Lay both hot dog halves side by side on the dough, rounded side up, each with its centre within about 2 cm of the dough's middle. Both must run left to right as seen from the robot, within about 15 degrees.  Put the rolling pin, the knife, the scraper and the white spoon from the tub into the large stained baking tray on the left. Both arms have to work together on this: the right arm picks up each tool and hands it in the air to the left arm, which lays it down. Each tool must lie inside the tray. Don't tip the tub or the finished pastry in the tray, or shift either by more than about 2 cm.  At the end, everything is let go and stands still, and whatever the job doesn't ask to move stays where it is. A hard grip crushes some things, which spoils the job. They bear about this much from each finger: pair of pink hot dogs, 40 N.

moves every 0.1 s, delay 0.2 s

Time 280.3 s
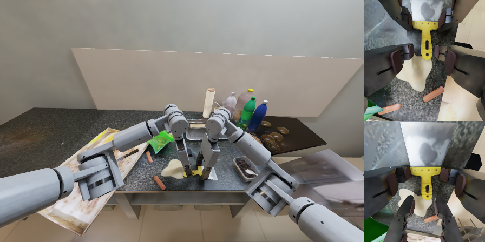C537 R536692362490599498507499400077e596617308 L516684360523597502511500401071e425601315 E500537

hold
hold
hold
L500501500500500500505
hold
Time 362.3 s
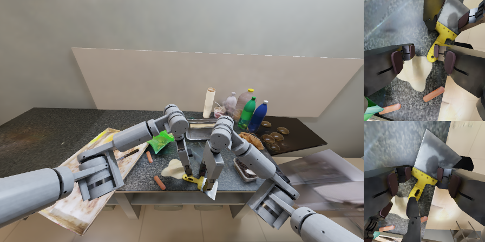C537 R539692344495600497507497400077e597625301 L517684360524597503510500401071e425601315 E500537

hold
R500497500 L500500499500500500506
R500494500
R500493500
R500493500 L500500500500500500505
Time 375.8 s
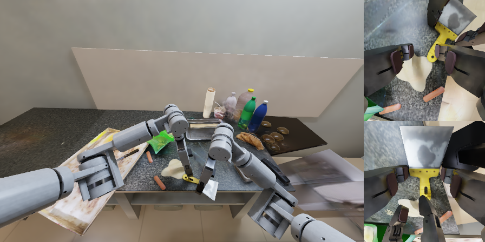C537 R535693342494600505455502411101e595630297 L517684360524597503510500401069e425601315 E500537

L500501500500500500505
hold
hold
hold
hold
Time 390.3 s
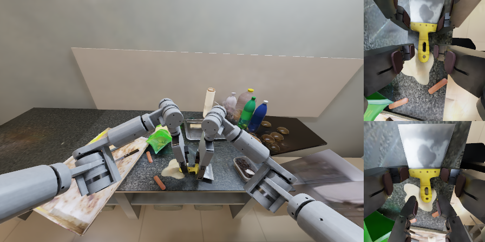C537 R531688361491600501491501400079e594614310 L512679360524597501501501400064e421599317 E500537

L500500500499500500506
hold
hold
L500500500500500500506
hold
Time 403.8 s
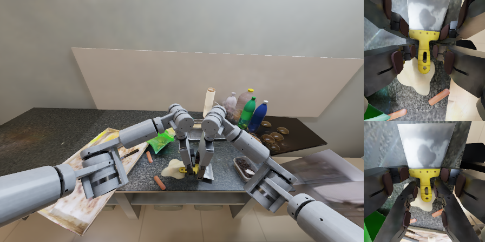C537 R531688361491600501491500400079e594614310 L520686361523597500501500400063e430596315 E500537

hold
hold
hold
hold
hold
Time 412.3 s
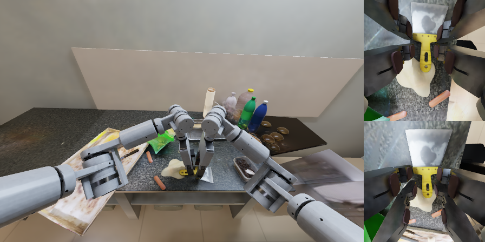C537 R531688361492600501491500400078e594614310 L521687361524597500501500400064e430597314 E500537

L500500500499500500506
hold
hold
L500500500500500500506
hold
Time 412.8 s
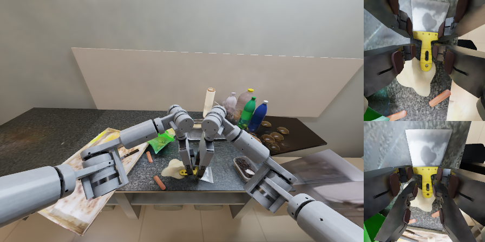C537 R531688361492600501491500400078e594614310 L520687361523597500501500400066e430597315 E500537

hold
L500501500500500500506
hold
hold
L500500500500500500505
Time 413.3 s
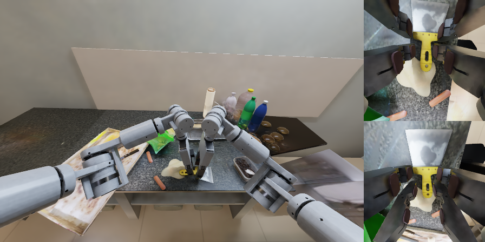C537 R531688361492600501491500400078e594614310 L520687361523597500501500400062e430597315 E500537

hold
hold
hold
hold
hold
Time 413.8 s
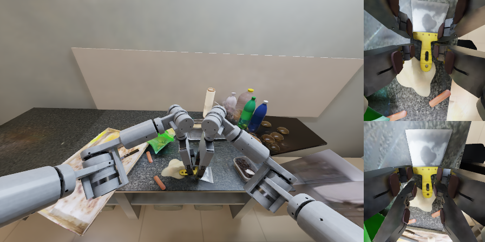C537 R531688361492600501491500400078e594614310 L520687361523597500501500400060e430597315 E500537

hold
hold
L500500500500500500505
hold
hold
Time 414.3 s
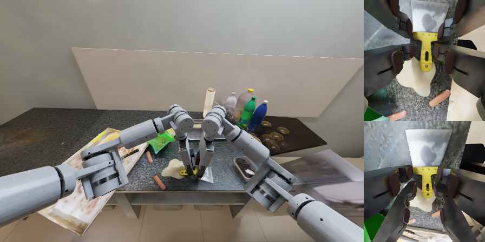C537 R531688361492600501491500400078e594614310 L520687361523597500501500400063e430597315 E500537

L500500500500500500506
hold
hold
L500500500500500500505
hold
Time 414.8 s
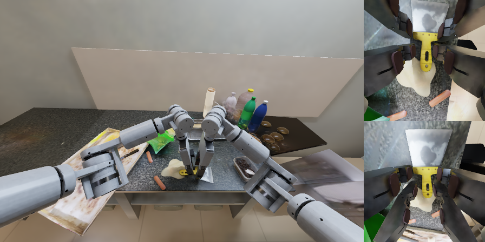C537 R531688361492600501491500400078e594614310 L520687361523597500501500400066e430597315 E500537

hold
hold
hold
L500500500500500500505
hold
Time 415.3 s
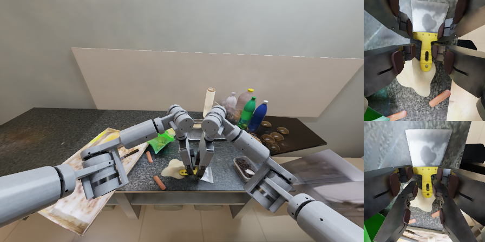C537 R531688361492600501491500400078e594614310 L520687361523597500501500400065e430597315 E500537

hold
L500501500500500500506
hold
hold
L500500500500500500505
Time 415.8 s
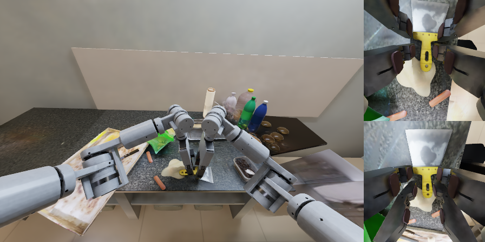C537 R531688361492600501491500400078e594614310 L520687361523597500501500400061e430597315 E500537

hold
hold
hold
hold
hold
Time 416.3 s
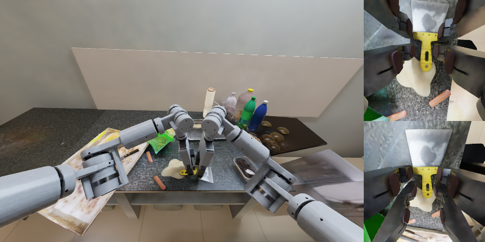C537 R531688361492600501491500400078e594614310 L520687361523597500501500400060e430597315 E500537

hold
hold
R499501497499500500523 L500504497500500500494
R499501494498500500523 L501507495500500501490
R499500496499500500509 L501508496
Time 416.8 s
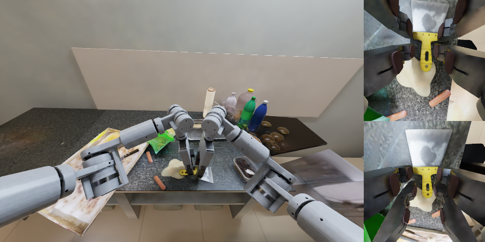C537 R531688361492600501491500400089e594614310 L521687361524597500501500400055e430597314 E500537

L500508498500500500505
L500508499
L500508499
L500504500500500500506
hold
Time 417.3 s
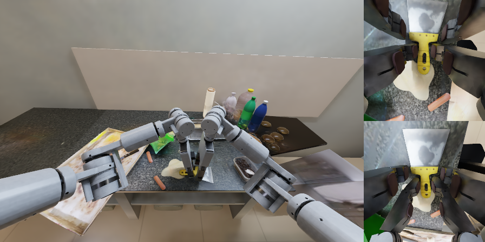C537 R531688360492600500491499400100e593614310 L521691359523597500500500400055e430599314 E500537

hold
L500501500500500500506
hold
hold
L500500500500500500506
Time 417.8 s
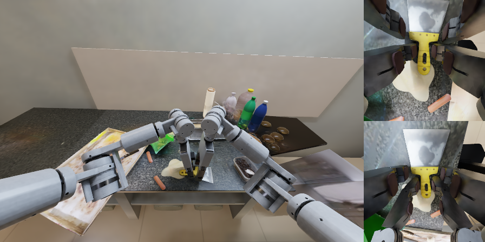C537 R531688360492600500491499400100e593614310 L521691359523597500501500400049e430599313 E500537

hold
hold
L500500500500500500507
hold
hold
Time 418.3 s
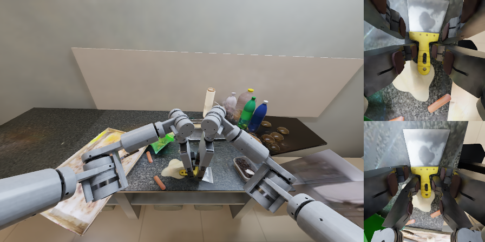C537 R531688360492600500491499400100e593614310 L521691359523597500501500400053e430599313 E500537

L500501500500500500506
hold
hold
L500500500500500500506
hold
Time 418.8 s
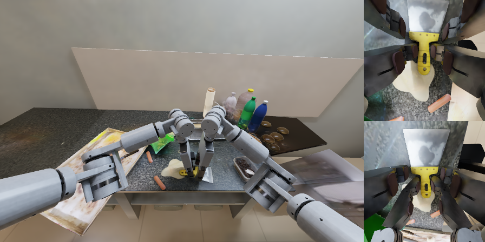C537 R531688360492600500491499400100e593614310 L521691359523597500501500400055e430599313 E500537

hold
L500500500500500500507
hold
hold
L500500500500500500507
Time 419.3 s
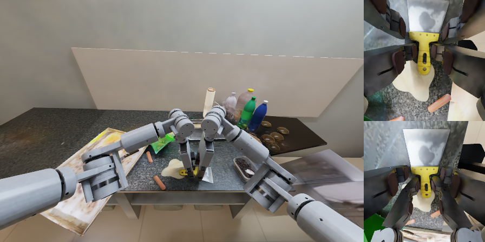C537 R531688360492600500491499400100e593614310 L521691359523597500501500400048e430599313 E500537

hold
hold
L500500500500500500506
hold
hold
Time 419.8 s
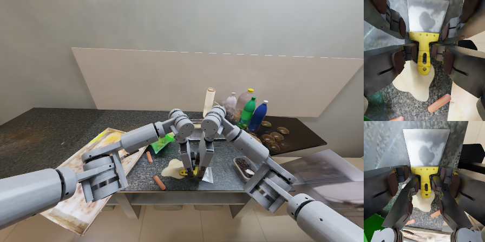C537 R531688360492600500491499400100e593614310 L521691359523597500501500400053e430599313 E500537

L500501500500500500507
hold
hold
L500500500500500500506
hold
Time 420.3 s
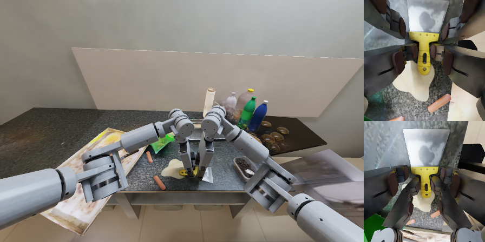C537 R531688360492600500491499400100e593614310 L521691359523597500501500400055e430599313 E500537

hold
L500500500500500500507
hold
hold
L500500500500500500506
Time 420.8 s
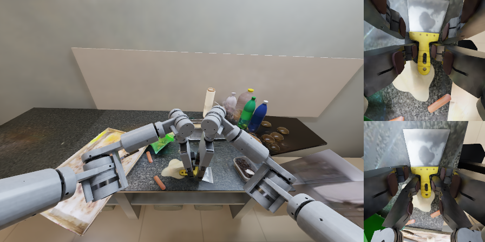C537 R531688360492600500491499400100e593614310 L521691359523597500501500400049e430599313 E500537

hold
hold
L500501500500500500506
hold
hold
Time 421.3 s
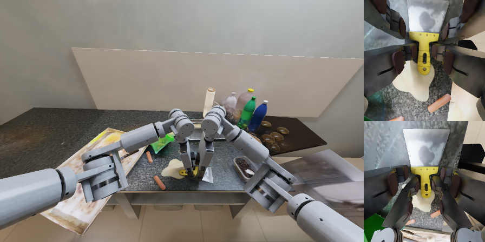C537 R531688360492600500491499400100e593614310 L521691359523597500501500400052e430599313 E500537

L500500500500500500507
hold
hold
L500500500500500500506
hold
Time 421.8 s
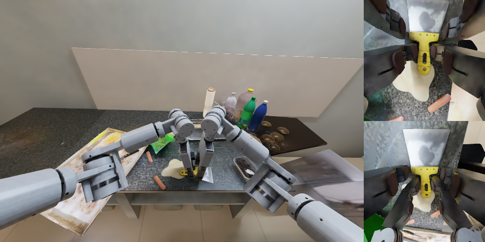C537 R531688360492600500491499400100e593614310 L521691359523597500501500400055e430599313 E500537

hold
L500500500500500500506
hold
hold
L500501500500500500505
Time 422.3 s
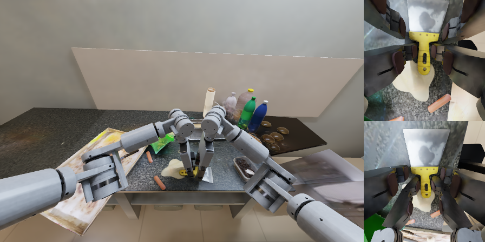C537 R531688360492600500491499400100e593614310 L521691359523597500501500400050e430599313 E500537

hold
hold
L500500500500500500506
hold
hold
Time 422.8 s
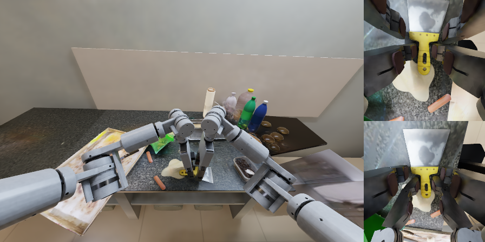C537 R531688360492600500491499400100e593614310 L521691359523597500501500400052e430599313 E500537

L499500500500500500506
hold
L499501501
L498502501500500500506
L499503500
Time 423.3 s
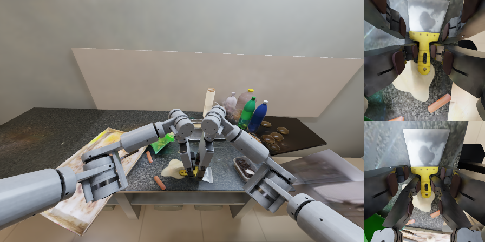C537 R531688360492600500491499400100e593614310 L521691359523597500501500400055e430599313 E500537

L499503500
L500501500500500500506
hold
hold
L499501500500500500507
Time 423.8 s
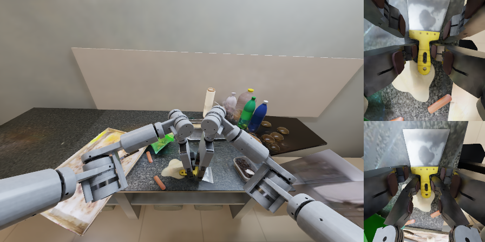C537 R531688360492600500491499400100e593614310 L521692360523597500501500400048e430600313 E500537

hold
hold
L500500500500500500506
hold
hold
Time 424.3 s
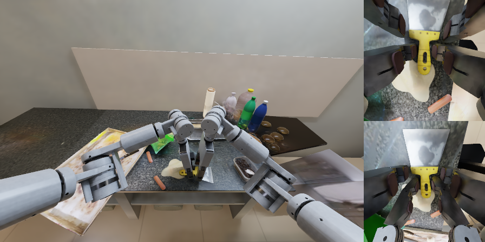C537 R531688360492600500491499400100e593614310 L521692360523597500501500400053e429600313 E500537

L500500500500500500506
L500501500500500500473
L500502500500500500473
L500502500500500500495
L500501500500500500511
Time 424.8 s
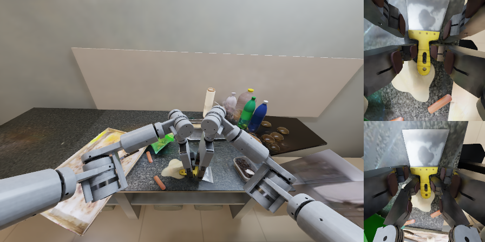C537 R531688360492600500491499400100e593614310 L521692359523597500501500400020e429600313 E500537

hold
L500499500500501500505
hold
hold
L500501500500500500506
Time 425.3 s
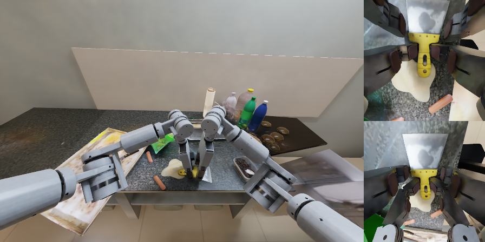C537 R531688360492600500491499400100e593614310 L520693360523597500500500400022e429600313 E500537

hold
hold
hold
hold
L500500500500500500505
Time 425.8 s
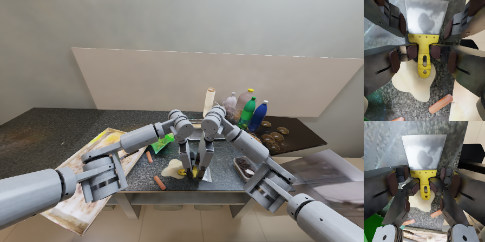C537 R531688360492600500491499400100e593614310 L520693360523597500500500400027e429600313 E500537

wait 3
L500498500
L500496500
L500494500
L500493500
L501496501
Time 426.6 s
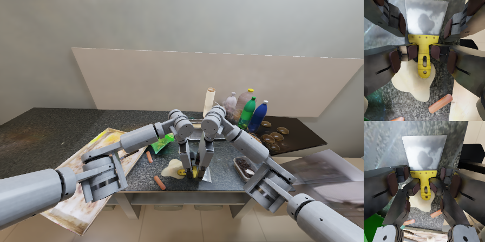C537 R531688360492600500491499400100e593614310 L520692360523597500500500400025e429600314 E500537

hold
hold
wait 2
R499501501500500501500 L500500500500500502500
R497501501500500503500 L500500500500500503500
R494501501500499505500 L500499500501500504500
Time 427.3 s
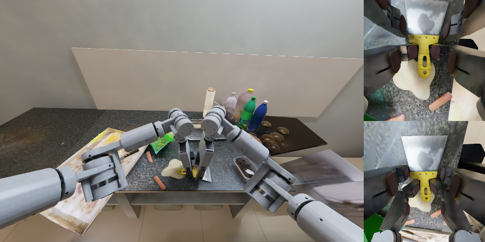C537 R530688360491600500491499400100e594614309 L519691360522598500500500400025e430597314 E500537

R493502502500498507500 L499500501500500504500
R495503502500499506500 L498499503
R496503501500500503500 L498499503
R499505500
R500506500
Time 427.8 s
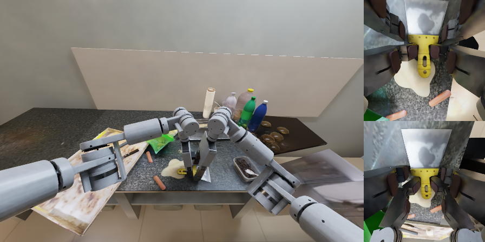C537 R528689361483598500493498400101e597617308 L520691360518598500500500400025e432588316 E500537

R500507500
R500506500
R500503499
Re498505497
Re497504497
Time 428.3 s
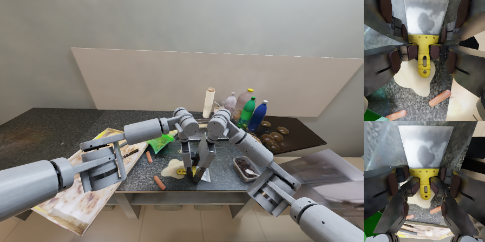C537 R527691360482598499494498400101e598618307 L519691360517599500500500400025e432588316 E500537

hold
hold
hold
R500501501 L500499500
R499501501500499500500 L500498500
L500498500
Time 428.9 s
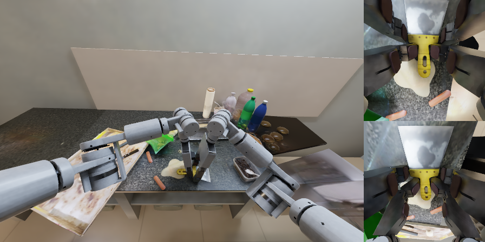C537 R528691360482598499493498400101e597619307 L519691360517598500500500400025e432588316 E500537

L500498500
hold
hold
hold
hold
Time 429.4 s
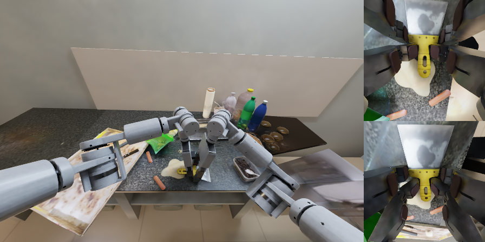C537 R527692360482598499494498400101e597619307 L520690360517598500500500400025e432588317 E500537

R500500501500499500476
R499500502500499500476
R500501501
R500501500500500500509
R500502500500500500506
R500503500
